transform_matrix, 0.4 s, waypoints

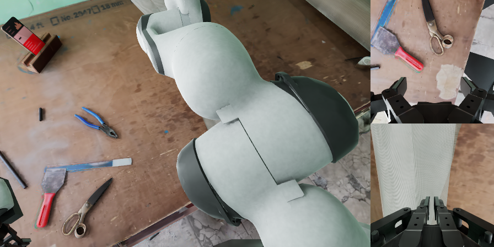R 752 -269 203, 23 -17 -96, -27 94 -23, 8. L 316 311 197, -1 0 -100, -93 -35 1, 85. Camera 167 -65 812, 43 -15 -89, -30 -95 1
right matrix: -0.937 -0.266 0.229 0.752 -0.307 0.937 -0.169 -0.269 -0.170 -0.228 -0.959 0.203; gripper: 0.008
left matrix: 0.355 -0.935 -0.006 0.316 -0.935 -0.355 -0.001 0.311 -0.001 0.006 -1.000 0.197; gripper: 0.085

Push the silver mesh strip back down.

right matrix: -0.937 -0.221 0.270 0.739 -0.314 0.873 -0.374 -0.254 -0.153 -0.435 -0.887 0.135
left matrix: 0.354 -0.935 -0.007 0.316 -0.935 -0.354 -0.001 0.311 -0.002 0.007 -1.000 0.197
